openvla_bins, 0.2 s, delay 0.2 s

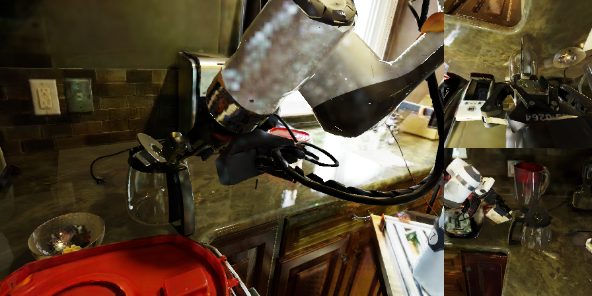R -62 21 500, -45 47 76, -79 19 -59, 64. Camera 391, 6 -93 -36

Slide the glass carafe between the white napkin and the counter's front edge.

122 133 137 128 126 129 185
